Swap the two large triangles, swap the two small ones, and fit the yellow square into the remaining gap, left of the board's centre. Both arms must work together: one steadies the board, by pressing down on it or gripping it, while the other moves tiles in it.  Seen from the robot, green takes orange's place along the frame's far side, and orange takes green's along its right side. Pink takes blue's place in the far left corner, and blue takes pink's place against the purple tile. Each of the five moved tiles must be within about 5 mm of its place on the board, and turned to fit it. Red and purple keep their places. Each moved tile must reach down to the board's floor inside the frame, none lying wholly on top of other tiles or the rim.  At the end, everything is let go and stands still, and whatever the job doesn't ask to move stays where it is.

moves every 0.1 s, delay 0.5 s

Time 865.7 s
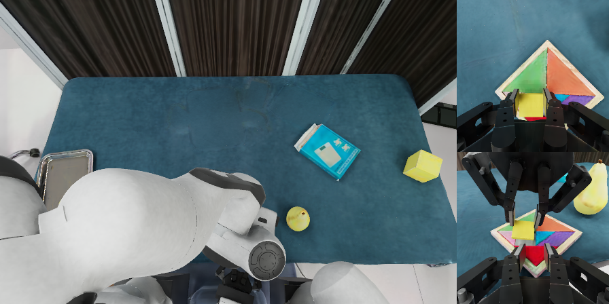C567 R514711258527541587596499470027e517567199 L514708273494596527595514471031e456554245

R500534487489501503500 L502504499
R500534487489501503500 L502503499
R500534487489501503500 L501502499
R500534487489501503500
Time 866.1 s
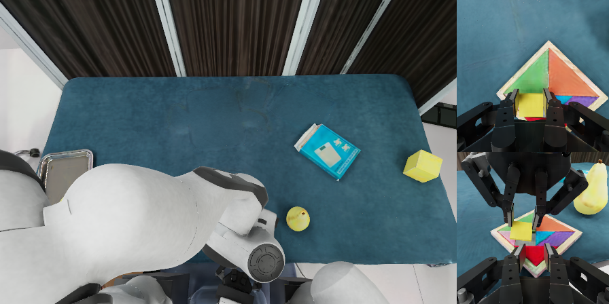C567 R514711258527541587596499470027e517567199 L514709273494596528594515470031e456555247

R500534487489501503500
R500534487489501503500
R500534487489501503500
R500534487489501503500
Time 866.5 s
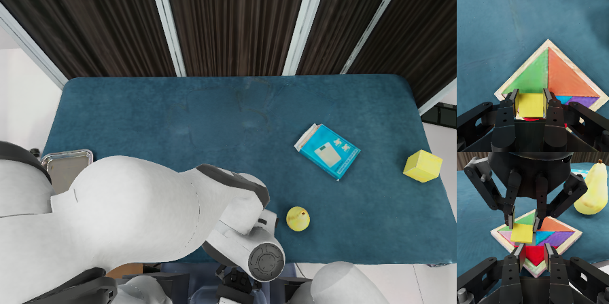C567 R514711258527541587596499470027e517567199 L514710273494596527594515470031e456555249

R500534487489501503500
R500534487489501503500
R500534487489501503500 L501500499
R500534487489501503500 L502500497
R500534487489501503500 L502500496
R500534487489501503500 L503500495
R500534487489501503500 L503500494
R500534487489501503500 L503499493
R500534487489501503500 L502499494
R500534487489501503500 L501499496
R500534487489501503500 L501499496
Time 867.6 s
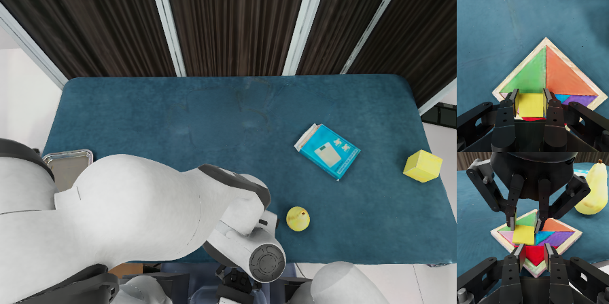C567 R514711258527541587596499470027e517567199 L514710272494596527594515470031e456556250

R500534487489501503500 L501499497
R500534487489501503500 L501499497
R500534487489501503500 L501499497
R500534487489501503500 L500499497
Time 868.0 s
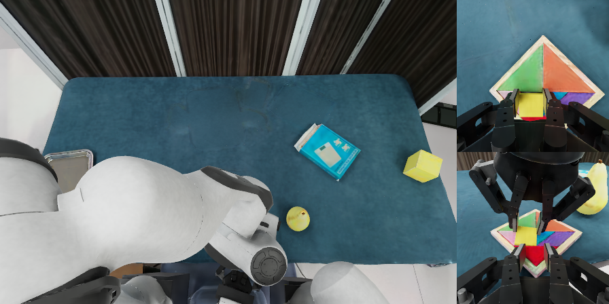C567 R514711258527541587596499470027e517567199 L515710271494596527594515470031e457556250

R500534487489501503500 L500499497
R500534487489501503500 L500500497
R500534487489501503500 L500500497
R500534487489501503500 L500500497
R500534487489501503500 L500500497
R500534487489501503500 L500500497499500499514
R500534487489501503500 L500500497499500499511
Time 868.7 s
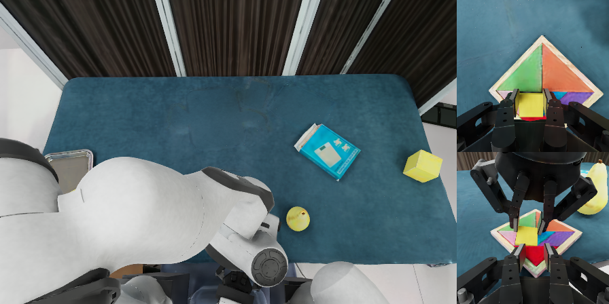C567 R514711258527541587596499470027e517567199 L515710271494596528594515470031e457556249

R500534487489501503500 L500500498500500499511
R500534487489501503500 L500500498500500499507
R500534487489501503500 L498487500
R500534487489501503500 L496474503
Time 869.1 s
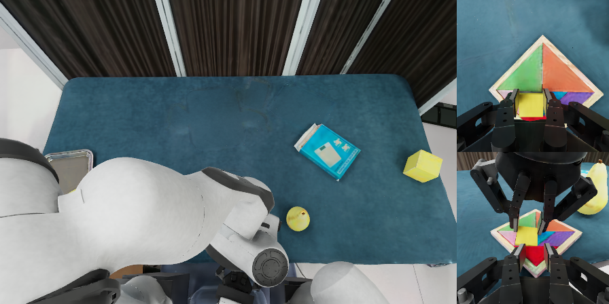C567 R514711258527541587596499470027e517567199 L515710271493596528594515470031e457556249

R500534487489501503500 L495463507
R500534487489501503500 L491454516506503500500
R500534487489501503500 L483454524508504500518e480487390
R500534487489501503500 L479455526508504499518e472492406
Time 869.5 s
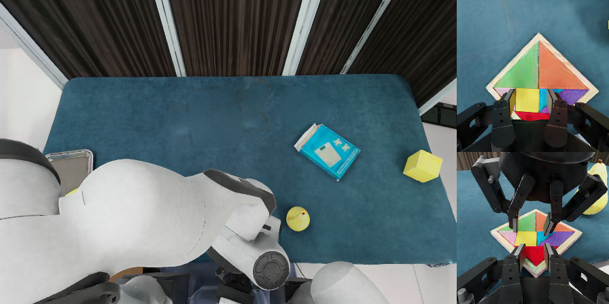C567 R514711258527541587596499470027e517567199 L517710269494596526595514471042e457555247

R500534487489501503500 L472461531503505497518
R500534487489501503500 L466470533498504496506
R500534487489501503500 L465480530494503497500
R500534487489501503500 L466489526492503498500
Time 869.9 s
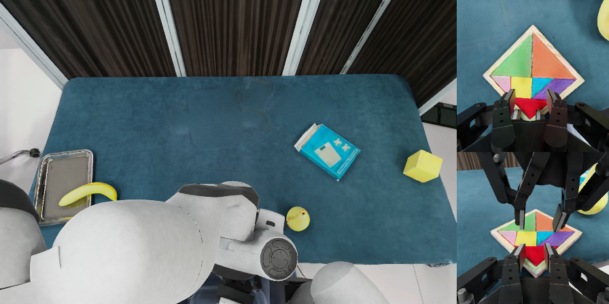C567 R514711258527541587596499470027e517567199 L517703267492598517595512472042e455552233

R500534487489501503500 L471494520492503498500
R500534487489501503500 L477495515493503498500
R500534487489501503500 L481496511494503499500
R500534487489501503500 L485496508495503499500
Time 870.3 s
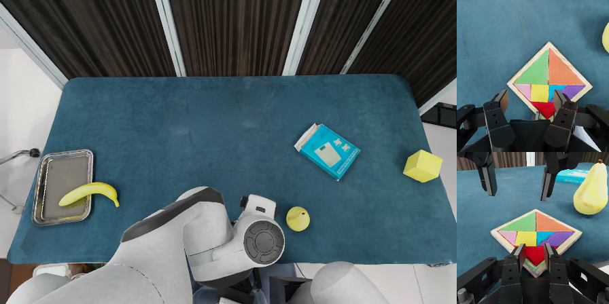C567 R514711258527541587596499470027e517567199 L509695275496599515595508470060e449550219

R500534487489501503500 L489496506496503499500
R500534487489501503500 L493495504497503499500
R500534487489501503500 L494496504498503499500
R500534487489501503500 L494497504497503499500
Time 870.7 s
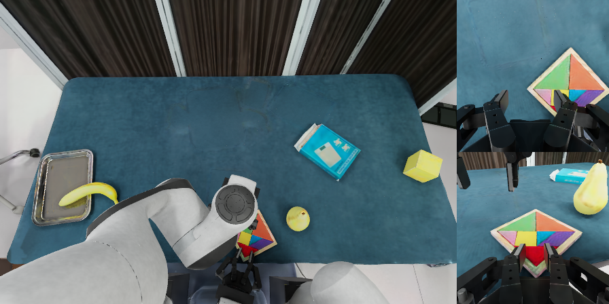C567 R514711258527541587596499470027e517567199 L501694281498600507595504469060e446550220

R500534487489501503500 L493497505497503499500
R500534487489501503500 L493498506496503499500
R500534487489501503500 L495498505497503499500
R500534487489501503500 L498498503498502499500
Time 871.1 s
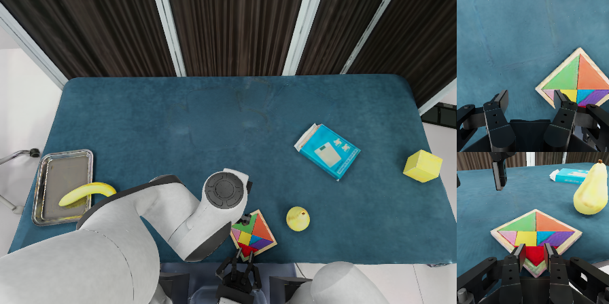C567 R514711258527541587596499470027e517567199 L498695282499600503595502469060e445549221

R500534487489501503500 L501497502
R500534487489501503500 L502497501
R500534487489501503500 L502497501
R500534487489501503500 L502498501
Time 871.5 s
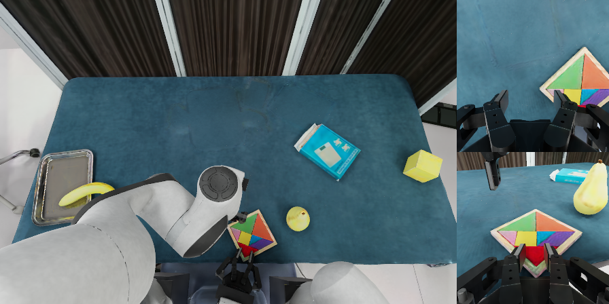C567 R514711258527541587596499470027e517567199 L496695284499600501595501468060e444549222

R500534487489501503500 L502497501
R500534487489501503500 L502497502
R500534487489501503500 L502498502
R500534487489501503500 L501498502
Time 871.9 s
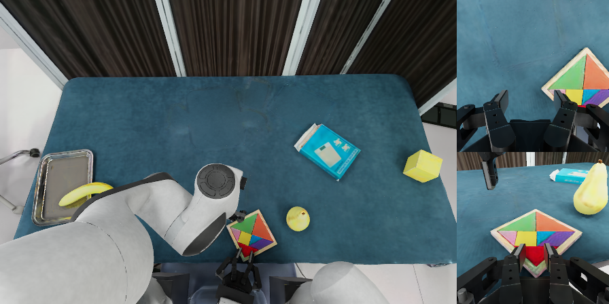C567 R514711258527541587596499470027e517567199 L496695284499600501595501468060e444549222

R500534487489501503500
R500534487489501503500
R500534487489501503500
R500534487489501503500
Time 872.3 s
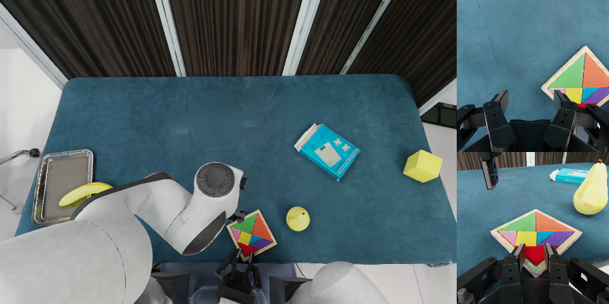C567 R514711258527541587596499470027e517567199 L496694284500600500594500467060e444549222

R500531488489501503500
R500528489489501503500
R500524490489501503500
R500521492489501503500
R500518493489501502500
R500515494489501502500
R499512495489501502500
R499509496489501503500
R499509496490501503500
R499509496490500503500
R499509496490500502500
R499509496491500502500
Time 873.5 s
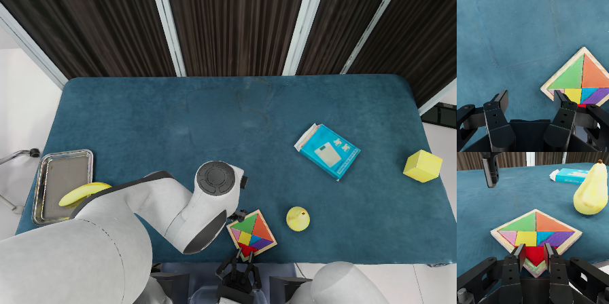C567 R514711258527542587596499470027e517567200 L496694284500600500594500467060e444549222

R499509496491500502500
R499509496491500502500
R499509496491500502500
R499509496491500502500
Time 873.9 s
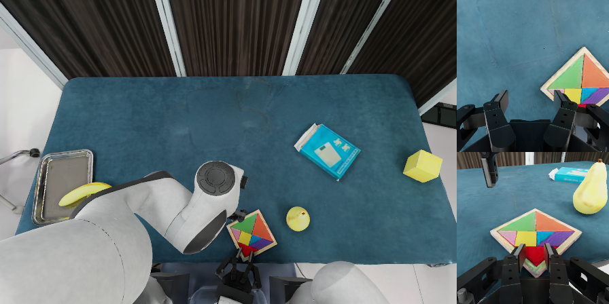C567 R514711258528543586595499470027e517566201 L496694284500600500594500467060e444549222

R500504496491500502500
R500499496491500502500
R500494496491500502500
R500490496491500502500
R500485497492499502500
R501480498493499502500
R502473496495499502500
R502467494496500502500
R502462491497500501500
R502460488497500501500
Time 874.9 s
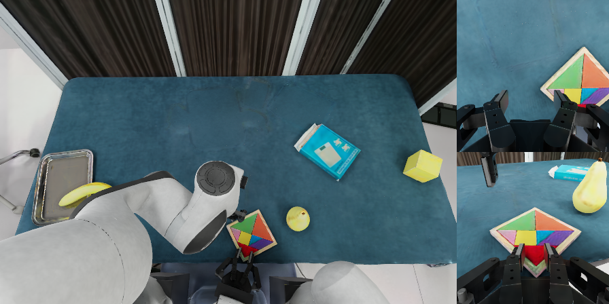C567 R513710258528546584595498469027e519564202 L496694284500600500594500467060e444549222

R502460485
R503461484
R505470488
R507479493
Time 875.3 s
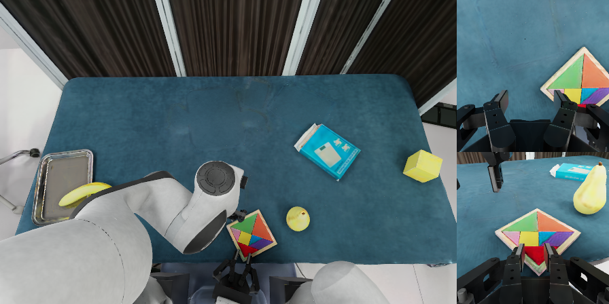C567 R512705256528548583595498469027e526560206 L496694284500600500594500467060e444549222

R509486498
R510490501
R507492500
R502494499
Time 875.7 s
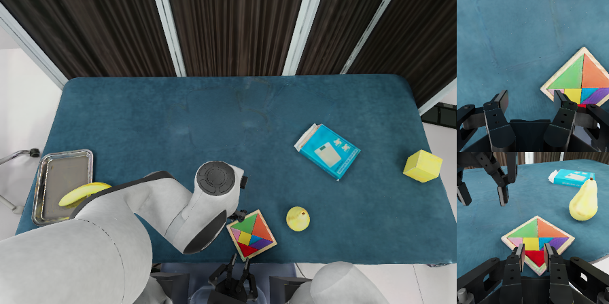C567 R510697252528549583595499469027e535555211 L496694284500600500594500467060e444549222

R498495498
R497497499
R497499500
R498500501
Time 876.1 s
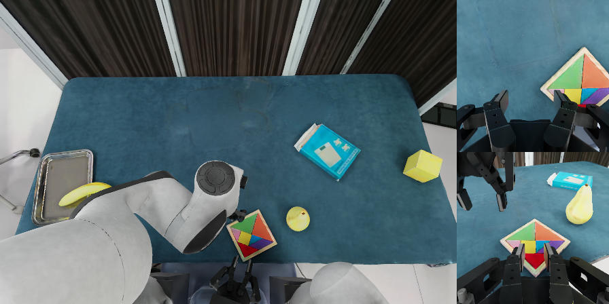C567 R512694252528549583595497469027e540553214 L496694284500600500594500467060e444549222

R499501501
R499502502
R499502502
R499502502
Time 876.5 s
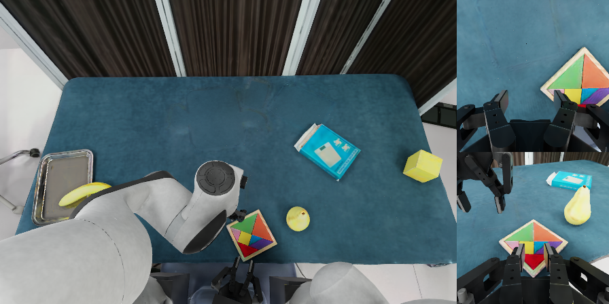C567 R512693251527551582595498469027e542552215 L496694284500600500594500467060e444549222

R499502502
R499502502
R499502502
R499502502
R499502502
R499501501
R499501501
R498501501
R498501500
R498501500
R498501499
R497501499
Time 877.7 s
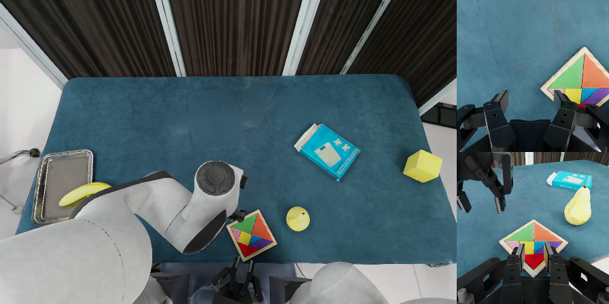C567 R513693251527550582595498470027e542552216 L496694284500600500594500467060e444549222

R497501499
R498501499
hold
hold
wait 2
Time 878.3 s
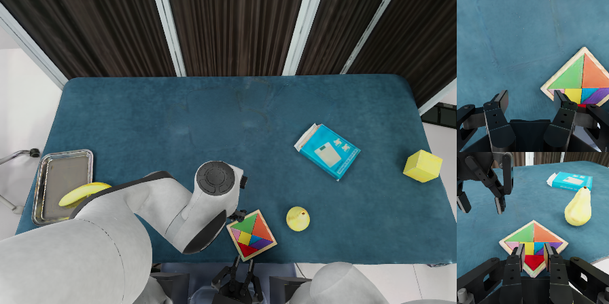C567 R512693252527550582595498470027e542552215 L496694284500600500594500467060e444549222

hold
hold
hold
hold
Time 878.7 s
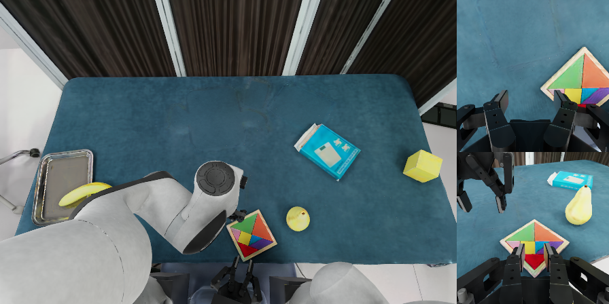C567 R512693252527550582595498470027e542552215 L496694284500600500594500467060e444549222

done
